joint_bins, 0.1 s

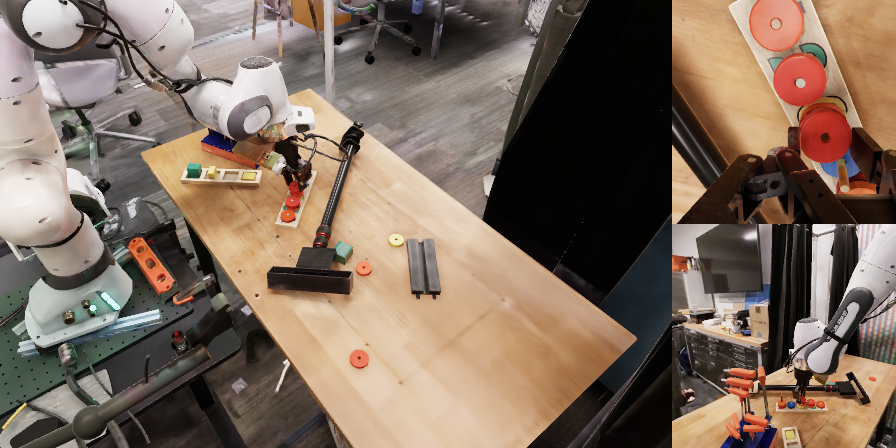R joints -12 10 10 -142 -18 160 -3, 513 -15 52, 13 -10 -99, -29 95 -13, 36. Camera 82 -814 862, 39 56 -73, 82 -57 0

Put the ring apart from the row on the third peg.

128 129 129 131 130 122 126 0
